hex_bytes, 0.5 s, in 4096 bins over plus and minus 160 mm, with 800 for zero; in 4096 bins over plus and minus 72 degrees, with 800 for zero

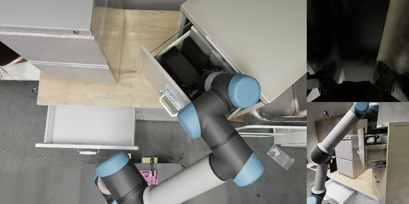R 142 790 236, -23 90 36, -79 5 -62, 78. Camera 1414, 0 98 20, 100 0 0

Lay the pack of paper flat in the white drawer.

83F80F8837E580080D139
